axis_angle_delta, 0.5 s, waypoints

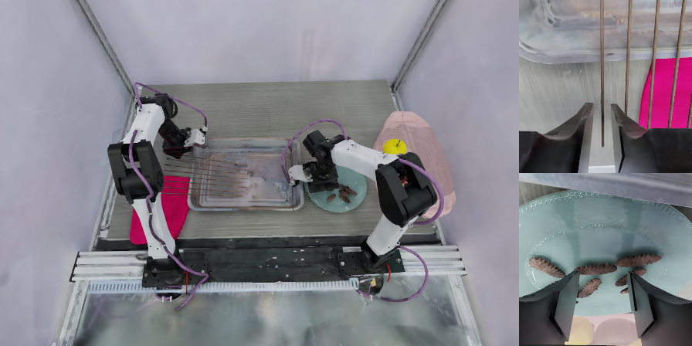R 279 -213 32, 5 0 -100, 99 11 5, 53. L 406 307 70, -4 -27 -96, -99 11 1, 17. Camera -154 37 941, 47 -1 -88, -5 -100 -1

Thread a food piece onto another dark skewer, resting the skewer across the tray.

right position: -0.8 -0.3 -0.9; rotation: -0.38 0.89 -0.25 0.8; gripper: 5.2
left position: 0.0 0.1 -0.3; rotation: 0.35 0.57 -0.74 0.4; gripper: 1.8
